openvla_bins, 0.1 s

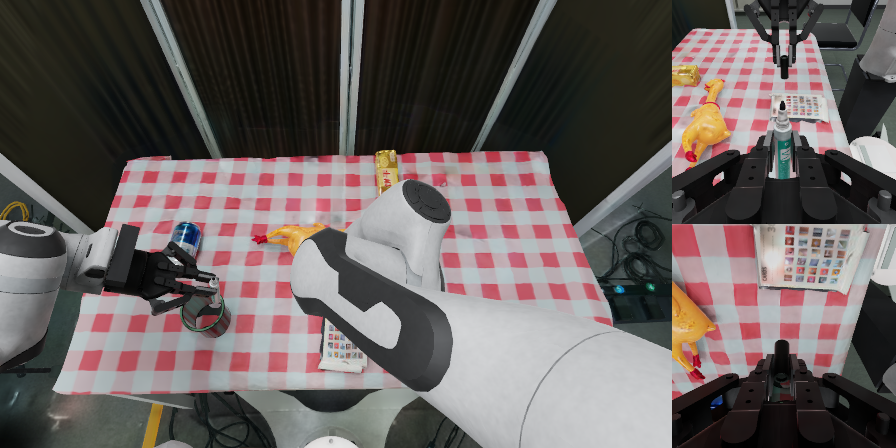R -29 121 711, -42 46 78, 1 87 -50, 14. L -234 110 690, 84 25 48, 1 87 -48, 15. Camera 867, 0 -49 -87

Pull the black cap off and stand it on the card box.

135 135 133 128 128 128 0 122 131 131 128 123 131 0
